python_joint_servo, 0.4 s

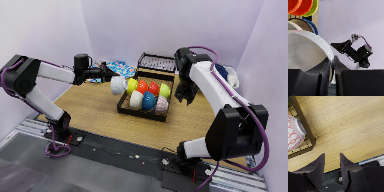R joints 24 62 66 -69 21 38, 211 -253 194, 50 -16 -85, -32 -95 -1, 29. L joints -7 74 32 31 52 -87, 296 112 215, 50 -85 -13, 15 -6 99, 8. Camera -330 -207 652, 74 20 -65, 27 -96 0
right.servo_j([0.421, 1.083, 1.147, -1.198, 0.374, 0.669])
right.gripper.move(0.029)
left.servo_j([-0.122, 1.298, 0.553, 0.547, 0.906, -1.517])
left.gripper.move(0.008)

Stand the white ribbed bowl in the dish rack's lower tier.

right.gripper.move(0.030)
left.servo_j([-0.154, 1.345, 0.508, 0.769, 0.894, -1.595])
left.gripper.move(0.000)
